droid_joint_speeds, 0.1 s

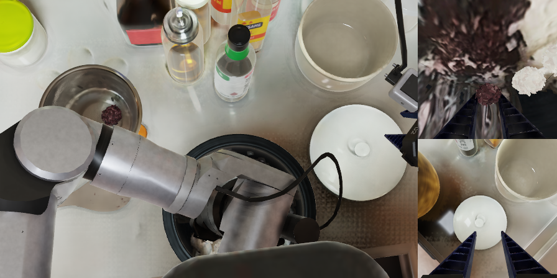R joints -11 -117 29 -132 -99 30 -102, 293 -306 154, 30 30 -91, 71 -70 0, 43. L joints -90 15 -95 -105 68 88 88, 232 10 32, 16 21 -96, -90 44 -5, 32. Camera 159 4 956, 18 -2 -98, -13 -99 0

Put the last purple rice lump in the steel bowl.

[0.00, 0.00, 0.00, 0.00, 0.00, 0.00, 0.00, 0.57, -0.01, -0.02, 0.01, 0.00, 0.00, 0.01, -0.01, 0.64]
